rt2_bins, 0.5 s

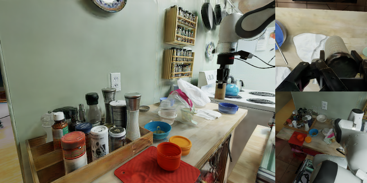R 292 -44 196, 0 1 -100, -4 100 1, 50. Camera 63 758 303, 74 -65 -19, -66 -75 1

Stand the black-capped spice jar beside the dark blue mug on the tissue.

0 132 70 129 128 127 104 228
